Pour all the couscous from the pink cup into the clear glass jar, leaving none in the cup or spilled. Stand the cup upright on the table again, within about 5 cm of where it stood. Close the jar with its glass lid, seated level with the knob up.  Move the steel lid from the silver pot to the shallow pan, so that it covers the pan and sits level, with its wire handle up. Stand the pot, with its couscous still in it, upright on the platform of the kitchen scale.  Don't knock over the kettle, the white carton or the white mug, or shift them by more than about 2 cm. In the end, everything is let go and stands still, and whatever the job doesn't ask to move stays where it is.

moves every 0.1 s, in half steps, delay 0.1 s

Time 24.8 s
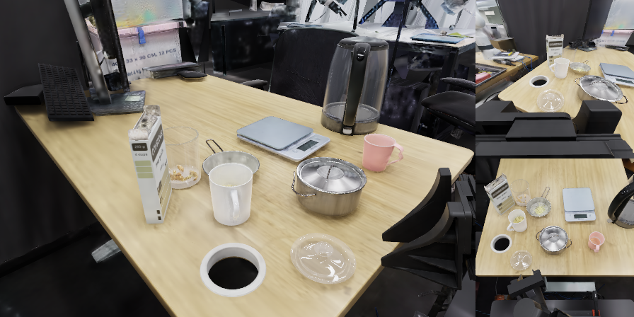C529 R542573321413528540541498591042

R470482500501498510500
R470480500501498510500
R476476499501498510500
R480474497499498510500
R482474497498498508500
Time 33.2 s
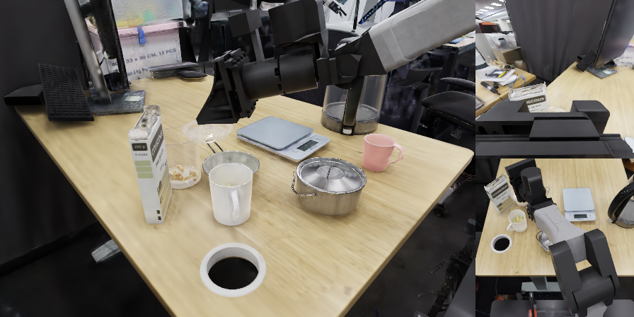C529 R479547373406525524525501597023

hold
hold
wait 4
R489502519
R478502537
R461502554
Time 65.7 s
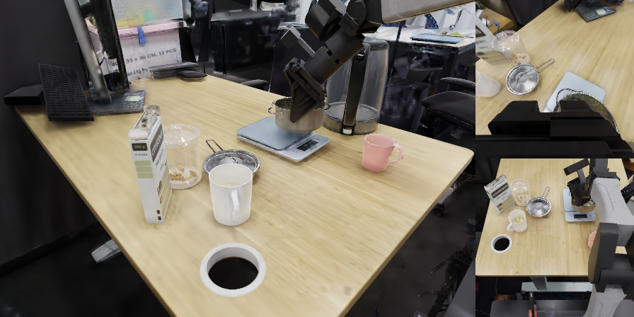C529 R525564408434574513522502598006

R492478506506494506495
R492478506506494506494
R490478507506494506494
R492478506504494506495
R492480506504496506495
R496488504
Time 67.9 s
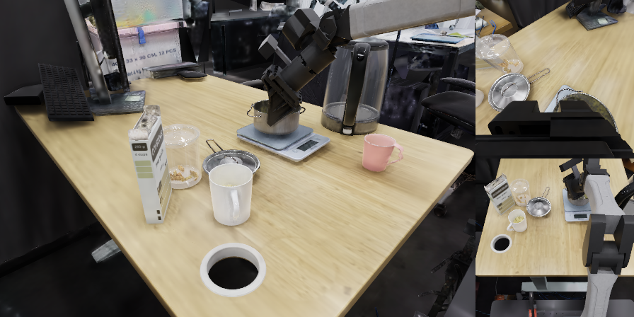C529 R513569416430571514517498598006

R496518498500504496526
R496520498498504496527
R498520496498502496523
R500520494496502496500
R504520494496502496500
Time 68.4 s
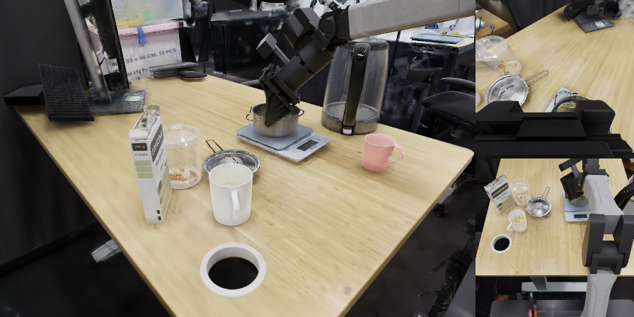C529 R512569417430570516518496598032

R506518494496502496500
R506514494
R502506498
R500478500502498502500
R498454500506498506500
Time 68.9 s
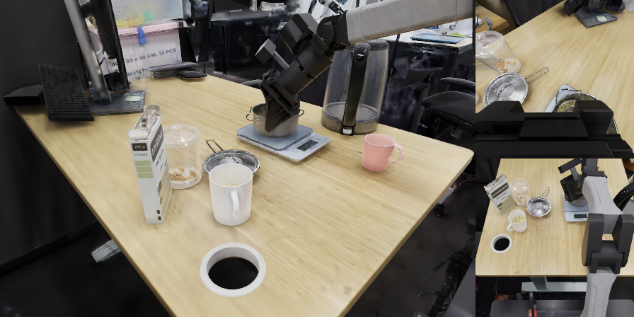C529 R513572416432571515519497598032

R498432500509498510500
R498410500513498511500
R524386499513500511516
R550362495513500511516
R562372493511500509535
R562400491508498508524
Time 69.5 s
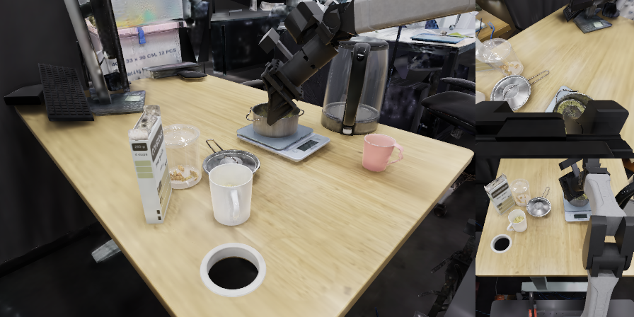C529 R515563415430569518520495598055

R553438489504498504515
R543468484
R535476482
R531466482502494504500
R529450486504494506500
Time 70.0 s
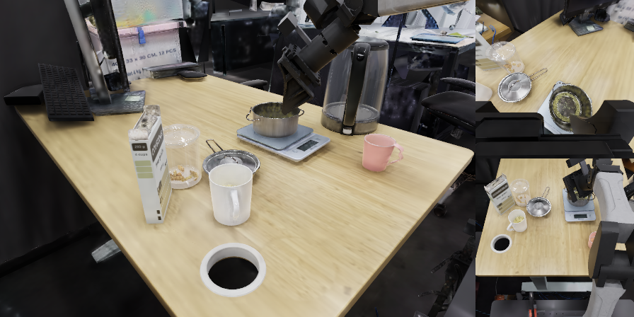C529 R523559414431570518521495598074

R528440490508496508500
R526438495508496508500
R522446491508496508500
R516452493506494508500
R512458493506494506500
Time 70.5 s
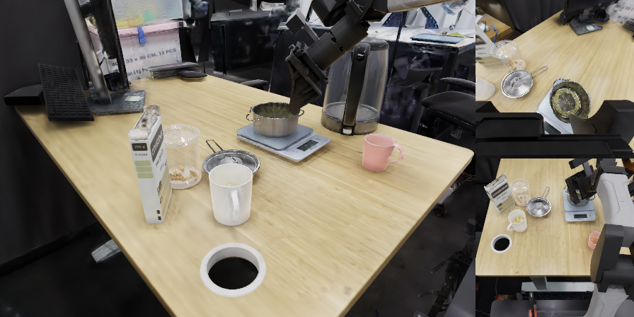C529 R526557414430569519521495598074

R508456496506496506500
R508456496506496506500
R508456496506496506500
R508458496506496506500
R506466498504498504500
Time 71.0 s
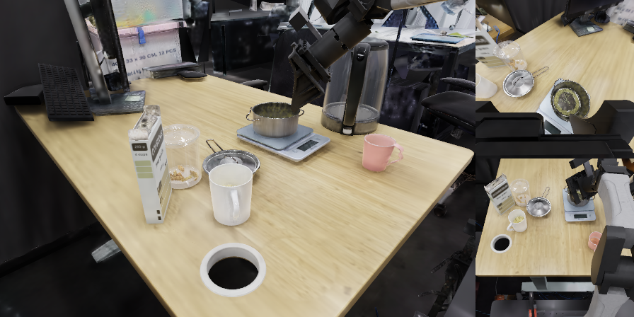C529 R527554413429568519520494598074

R502482500
hold
R498504500
R498504504
R496504504
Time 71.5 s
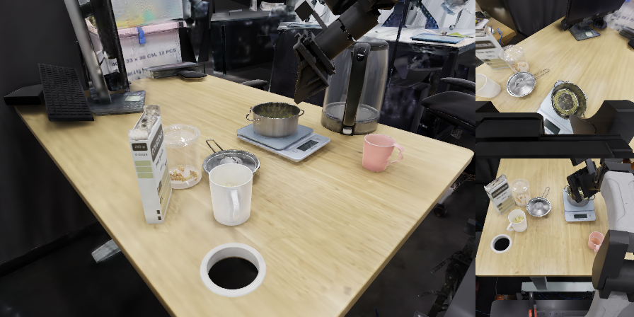C529 R528551413428567519519493598074

R496504504
R498506504
R498508502
R498510500
R498512500
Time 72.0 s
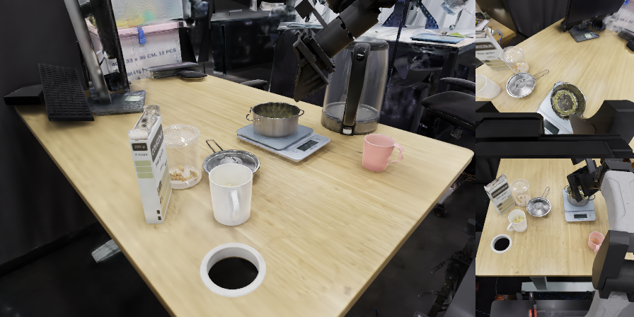C529 R527550413428567519519492598074

R498512500
R500510502
R500510502
R500506502
hold
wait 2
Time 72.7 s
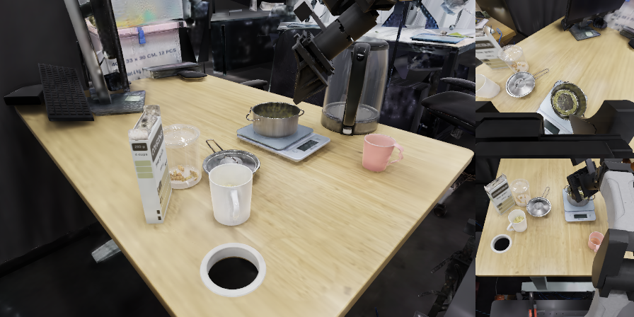C529 R527552413428567519519493598074

hold
hold
hold
hold
hold
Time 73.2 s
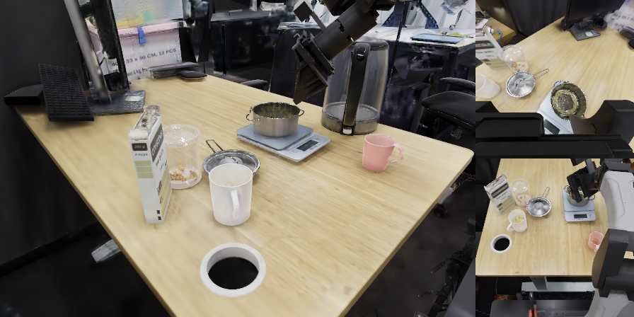C529 R527552413428567519519493598074

done
